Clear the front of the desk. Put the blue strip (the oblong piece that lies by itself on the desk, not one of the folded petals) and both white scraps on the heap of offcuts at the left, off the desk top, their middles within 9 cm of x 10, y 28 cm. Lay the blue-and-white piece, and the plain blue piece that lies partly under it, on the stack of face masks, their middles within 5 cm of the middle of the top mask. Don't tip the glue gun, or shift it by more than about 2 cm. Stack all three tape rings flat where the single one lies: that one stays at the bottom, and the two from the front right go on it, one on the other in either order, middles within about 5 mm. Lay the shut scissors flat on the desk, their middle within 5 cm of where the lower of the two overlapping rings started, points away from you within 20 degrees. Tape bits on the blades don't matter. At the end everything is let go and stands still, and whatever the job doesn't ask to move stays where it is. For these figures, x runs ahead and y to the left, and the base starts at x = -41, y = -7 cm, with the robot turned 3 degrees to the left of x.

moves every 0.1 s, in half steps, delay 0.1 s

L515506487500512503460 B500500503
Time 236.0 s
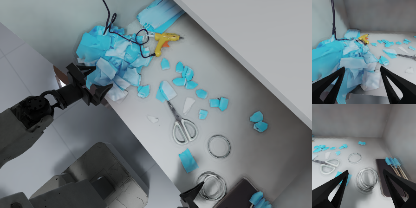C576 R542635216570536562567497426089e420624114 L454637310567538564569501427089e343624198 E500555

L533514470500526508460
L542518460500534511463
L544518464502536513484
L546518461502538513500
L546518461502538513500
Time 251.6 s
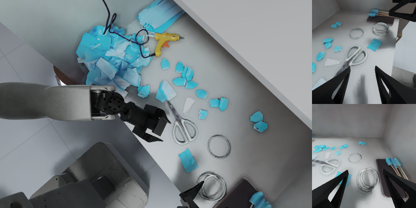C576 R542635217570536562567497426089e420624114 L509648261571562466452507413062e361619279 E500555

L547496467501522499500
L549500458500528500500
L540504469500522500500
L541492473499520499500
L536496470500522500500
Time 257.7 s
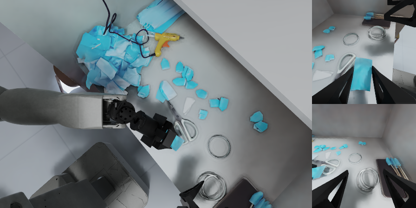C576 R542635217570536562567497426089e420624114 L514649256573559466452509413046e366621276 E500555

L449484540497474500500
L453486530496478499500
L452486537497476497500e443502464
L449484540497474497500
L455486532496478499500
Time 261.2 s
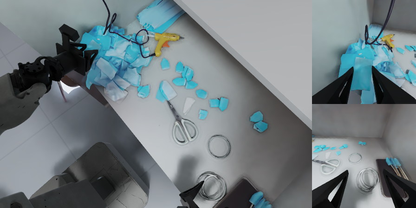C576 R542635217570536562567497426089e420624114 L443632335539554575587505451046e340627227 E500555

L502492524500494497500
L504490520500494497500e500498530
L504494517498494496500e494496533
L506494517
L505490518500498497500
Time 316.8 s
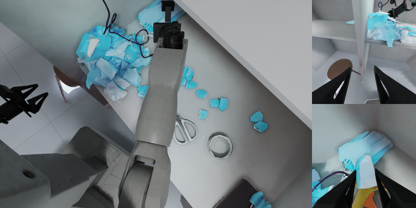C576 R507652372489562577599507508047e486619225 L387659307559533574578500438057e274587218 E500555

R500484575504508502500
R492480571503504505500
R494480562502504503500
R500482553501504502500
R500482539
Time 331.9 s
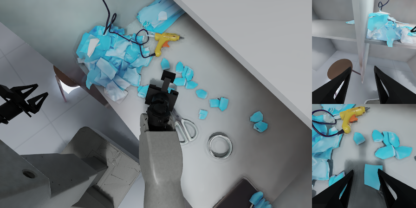C576 R507660307512572568595511471062e505614162 L387659307559533574579500438057e274587218 E500555

R525498505503504501500
R525504505
R521510503
R519512499
R518510498497504495500
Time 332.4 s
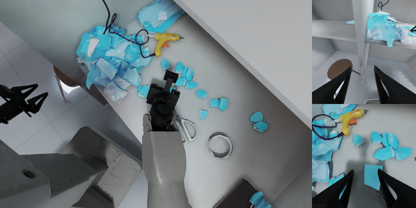C576 R508660308511571570595514471062e507612162 L387659307559533574579500438057e274587218 E500555

R515510494497502495500
R517510493497502495495e510494500
R515510494497502495495
R511510495498502497490
R510510493497502499490
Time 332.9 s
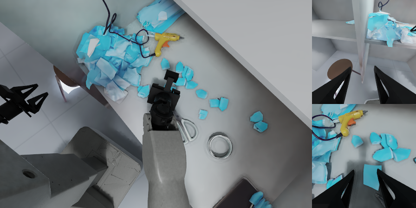C576 R509660308512571570595512471056e507612162 L387659307559533574579500438057e274587218 E500555

R507508496497502499490
R504508495497500499490
R502508496497500499490
R499508496497500499491
R499506496497500499495
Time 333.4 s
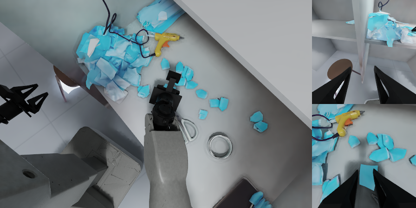C576 R511661307514571569595511469036e508612162 L387659307559533574579500438058e274587218 E500555

R498508494
R498508494
R499506496
R499506496
R499508496
R498508494
R498506494
R498508494
R499508496
R499506496
R498508494
R498508494
R499508496
R499508496
R498506494
R498508494
R499508496
R499494496
R498484494
R499474496
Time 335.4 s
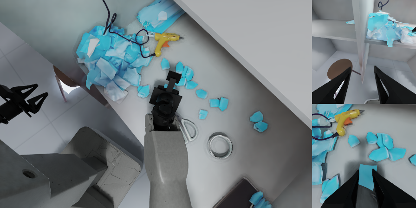C576 R511661307514571569595511469033e508612162 L387659307559533574579500438058e274587218 E500555

R506464501
R511456502512512492529
R516450502519524485529
R511452498522526485517e475510478
R508452497522526485500e473512482
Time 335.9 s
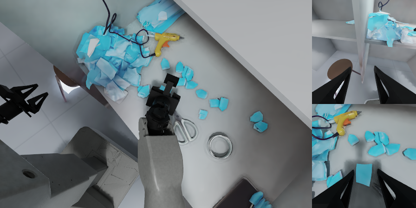C576 R509658303521570568592509462060e506612159 L387659307559533574579500438058e274587218 E500555

R509460503517516489500
R507470507508506494500
R515472512507502496500
R519470514507504496500
R519470514507504496500
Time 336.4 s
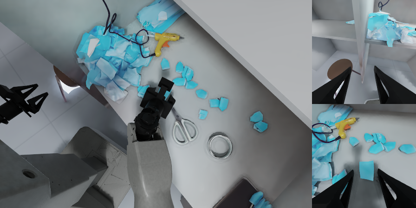C576 R506656302528566570589510456061e502614156 L387659307559533574579500438058e274587218 E500555

R519470514507502493500
R518476509506502494500
R511486505
R504492502
R501496502
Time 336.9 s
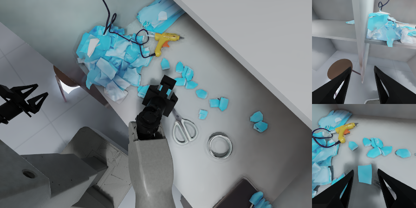C576 R509654303530564571589509455061e502614157 L387659307559533574579500438058e274587218 E500555

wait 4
R500516507497502502500
R501528512493502504500
R502530513493502504500
R497520509
R493520504
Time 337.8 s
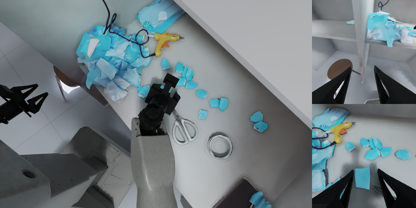C576 R511656305532565569588507453061e502615159 L387659307559533574579500438058e274587218 E500555

R494522502497500502500
R497522502
R497514502
R497514502
R496518501e487508499
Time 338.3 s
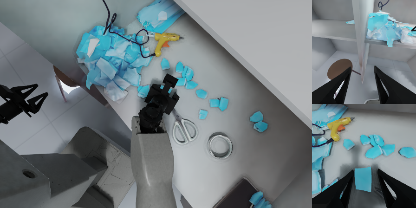C576 R511660306532566568588507452061e500616161 L387659307559533574579500438058e274587218 E500555

R494520499e486508500
R492516498
R495510496
R497510495
R497510495499498503495
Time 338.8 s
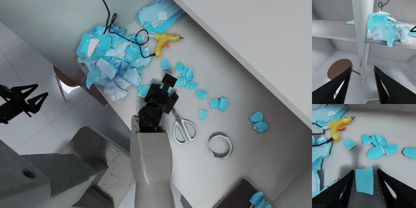C576 R510661307531566569588507453061e499617161 L387659307559533574579500438058e274587218 E500555

R497510495498498504495
R497510495497500502490
R496508498498500501490
R498506497498500501490
R499504498498500501490
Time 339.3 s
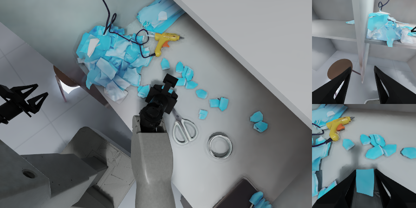C576 R511661307532566568588507452048e499617161 L387659307559533574579500438058e274587218 E500555

R497502499500498500490
R496502498500498500491
R494502499500500500495
R496502501500500500495
R497502499498500501495
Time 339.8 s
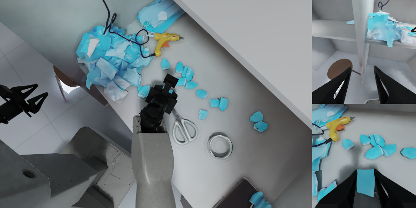C576 R511661306532566569588507453043e499617161 L387659307559533574579500438058e274587218 E500555

R499502498500500500505
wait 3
R498474504505498497500
R497448509511496495500
R499442534511492495500
R508442562511490495500
R517446571510492493500
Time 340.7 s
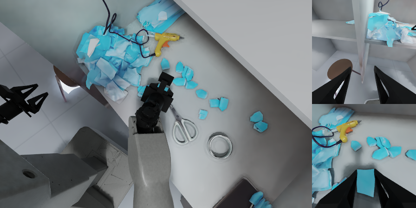C576 R507657309527564572590510458043e500617162 L387659307559533574579500438058e274587218 E500555

R518450580510494493500
R511460584508492497500
R505466586506492498500
R509468564507496496500
R512466564507494496500
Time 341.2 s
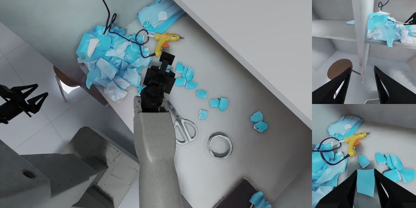C576 R508652325523561576593509465043e502618176 L387659307559533574579500438058e274587218 E500555

R508470572505492497500
R509474581505492497500e498502572
R513466566508496497500
R506468566506496498500
R507472575505492497500
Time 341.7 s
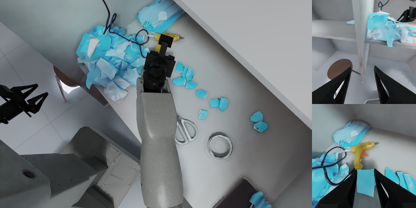C576 R506650340517560579596510472043e502619189 L387659307559533574579500438058e274587218 E500555

R511474584505492497500
R518466565505496497500
R513468566505496497500
R507474575503492498500
R504480584503492498500
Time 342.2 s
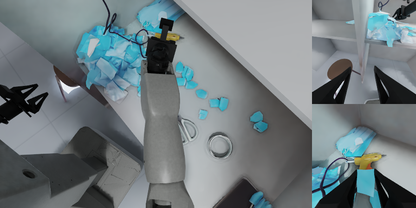C576 R507649354511560579597509479043e503617202 L387659307559533574579500438058e274587218 E500555

R509470566505494497500
R512468567505494497500
R507474575503492498500
R511480584501494497500
R513472566
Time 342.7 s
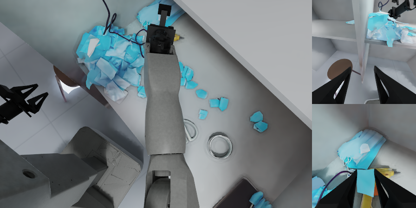C576 R505651368505561579599509487043e503613216 L387659307559533574579500438058e274587218 E500555

R504470570506494498500
R501480577504490499500
R508492576501492497500
R508490569501494497500
R509486564501494497500
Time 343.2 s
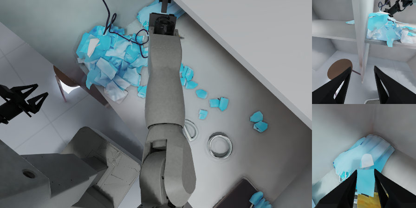C576 R506653384499563578599509493043e501606234 L387659307559533574579500438058e274587218 E500555

R507488553499496498500
R509488538
R509488530501498497500
R506492527
R510492525501498497500
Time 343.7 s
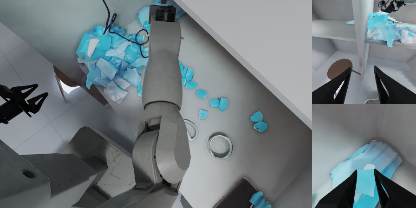C576 R505655393496565576600509497043e498601245 L387659307559533574579500438058e274587218 E500555

R508486526
R506484527503498498500
R505486525
R506486523502498499500
R505484518
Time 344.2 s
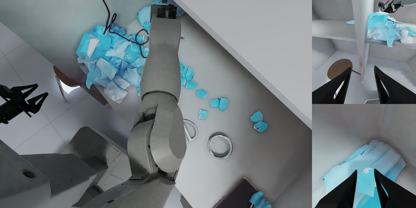C576 R506657396495566575600509498043e496598249 L387659307559533574579500438058e274587218 E500555

R506482513502500499516
R507484510503500498516
R506484508503500498511
R506484508
R507482510
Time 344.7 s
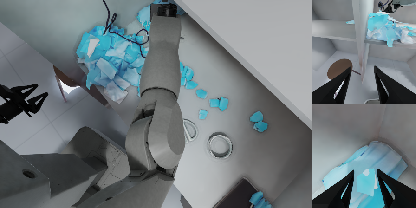C576 R506657397494566575600509499057e495597251 L387659307559533574579500438058e274587218 E500555

R506486508
R502488506
R499494503
hold
hold
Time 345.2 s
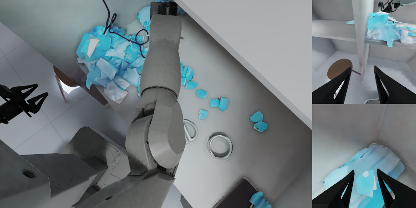C576 R506656398495566575600508499058e496597251 L387659307559533574579500438058e274587218 E500555

hold
R501476487504500499500
R500454476510502500500
R500454454510500500506
R520486426503500501506
R525508416
R523512417
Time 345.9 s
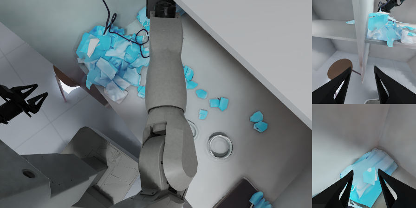C576 R503644393494559580600508502062e501601241 L387659307558533574579500438058e274587218 E500555

R518510420497498499500
R514506421
R514506445
R512508443
R515510432496500501500
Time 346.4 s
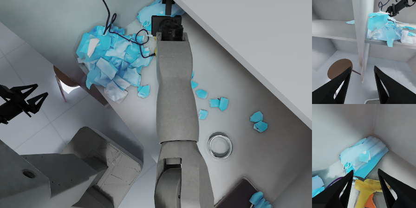C576 R509646374494561579600507502063e510606222 L387659307558533574579500438058e274587218 E500555

R508506427
R511510442
R514510449497498499500
R510506454
R508502461
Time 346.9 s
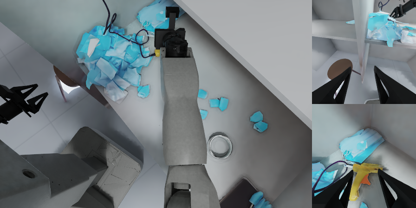C576 R511647360493562578600506503063e515607210 L387659307558533574579500438058e274587218 E500555

R505504468
R505506472
R503504476
R504502481
R502502482498500501500
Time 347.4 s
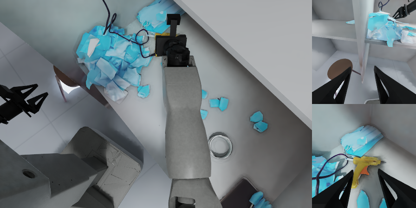C576 R511647354493562578600506504063e517607204 L387659307558533574579500438058e274587218 E500555

R502502482
R502502482
R503504486
R502504492e509492496
R501502497e509492499
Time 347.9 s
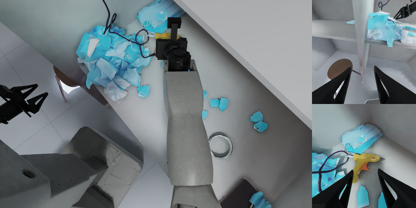C576 R512647351492563578600507504063e518606200 L387659307558533574579500438058e274587218 E500555

R502502496
R503496501
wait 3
Re502498499
R501500497e501500497
R500500493499498503500e498502494
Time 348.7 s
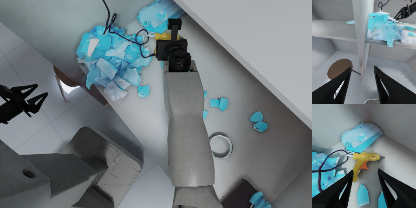C576 R512648350492563577600508504063e518606200 L387659307558533574579500438058e274587218 E500555

R498504487e495506489
R499504484502498503500e493508483
R497512478e490512478
R497516473499498503500e489514473
R497514471501498504500e487514470
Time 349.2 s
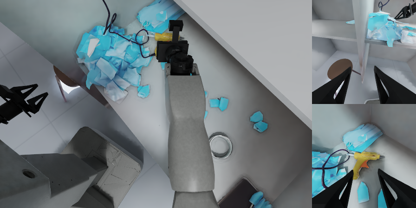C576 R512647348490562578599509505063e518607197 L387659307558533574579500438058e274587218 E500555

R498512468502498506500e488514467
R499514462e485516464
R499516460501498504500e483516461
R497516456501496504500e481516457
R500518454501498504500e481516455
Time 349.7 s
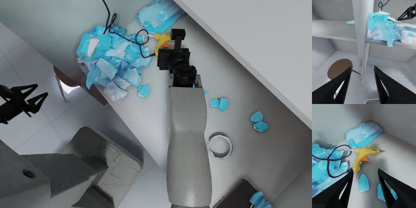C576 R512648341486559579599514507063e514610189 L387659307558533574579500438058e274587218 E500555

R502516450501498504500e480514453
R502516446e478514450
R505516443499498503500e479512447
R503518440e479510447
R506518438499498503500e476510444
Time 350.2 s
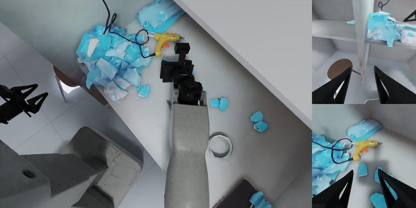C576 R514648331483557580598516509063e510613179 L387659307558533574579500438058e274587218 E500555

R505518436e476508444
R507518432498496501500e476506444
R506516431e477504441
R510516428e477500441
R508514430499496498500e477498441
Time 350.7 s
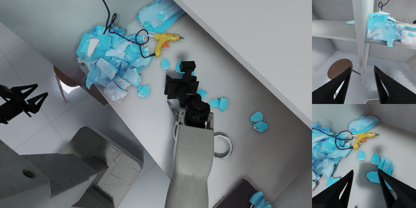C576 R518650315481556580598517511063e504615165 L387659307558533574579500438058e274587218 E500555

R506516426e477498441
R508514427496498498500e476496444
R507514425493496497500e479492444
R506512426493496497500e480490446
R507510428493496497500e479490447
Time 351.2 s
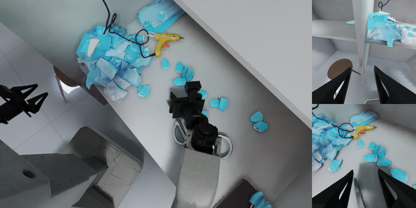C576 R521651298480558579598514514063e499614152 L387659307558533574579500438058e274587218 E500555

R505512429493496497500e480488449
R505512432493496497500e481486450
R505510432493496497500e482484452
R504506435492496496500e483484454
R504506437494496494500e484484455
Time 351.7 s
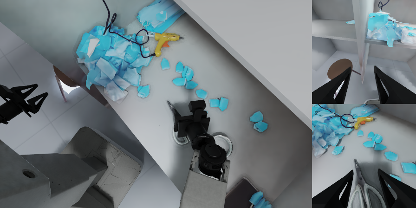C576 R524651284480561576598512516063e495611141 L387659307558533574579500438058e274587218 E500555

R500504442495496496500e485484460
R501506444493496497500e485484464
R500506450493496497500e488484467
R503504454493496497500e490486471
R501502458493496497500e492486474
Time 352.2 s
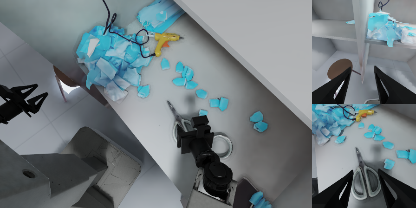C576 R526650269480565573598509519063e492607131 L387659307558533574579500438058e274587218 E500555

R500502464493498497500e492486477
R499502469e493488478
R498504475496498498500e493490483
R498504479e495492489
R498502487e497496492
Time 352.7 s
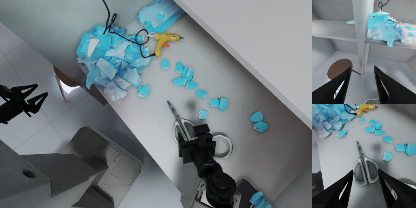C576 R527650263481568570598507520063e490605127 L387659307558533574579500438058e274587218 E500555

R500502493e498498497
R499502496
R499502496
R498502497
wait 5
R496516512494502499479
R494528523492502498479
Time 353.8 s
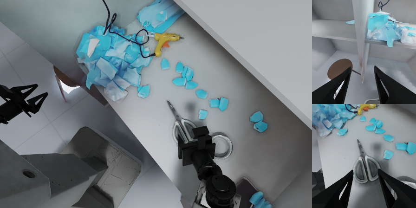C576 R526650261480569570598507520063e490605126 L387659307558533574579500438058e274587218 E500555

R493526526493502500489
R505516521496504498500
R507518514496504498500
R502518513
R497516509
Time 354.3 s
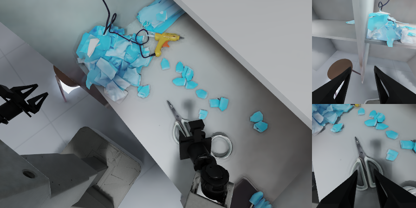C576 R526656265482573566598507519041e491607130 L387659307558533574579500438058e274587218 E500555

R502512506
R503514505
R502516503
R499516503
R499510503
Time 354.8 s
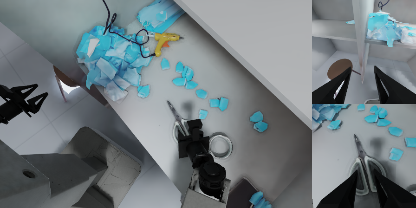C576 R525660265482574565598507518041e491608131 L387659307558533574579500438058e274587218 E500555

R501502504e508496502
R502500503e510496500
R501500502499500498471
R501500502499500498471
R501500502500500500483
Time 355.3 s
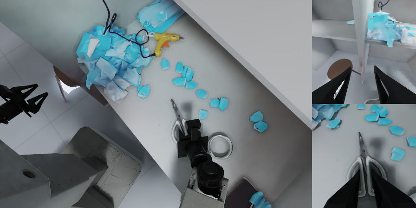C576 R525661266483573566598507518029e491608132 L387659307558533574579500438058e274587218 E500555

R499500503500500500487
R501500502500500500487
R501500502500500500487
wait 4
R501472494506506501490
R502446492511510502490
R504438473514520503490
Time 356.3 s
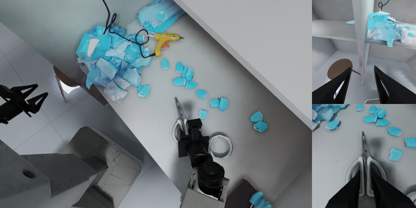C576 R526658266485573567599506516026e489608131 L387659307558533574579500438058e274587218 E500555

R500448457514528503490
R495478436508534504490
R493502425502536506490
R491508451499522506490
R495504453501524504490
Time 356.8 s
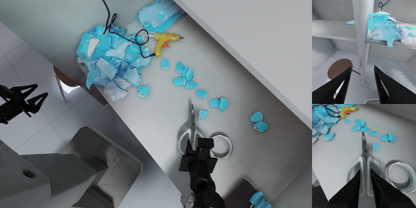C576 R530650254504568574599506490026e472609122 L387659307558533574579500438058e274587218 E500555

R511496442503532501490
R511492456502524499490e443494480
R492508452501524504490e433494483
R497504442501530504490
R515492451502526499490
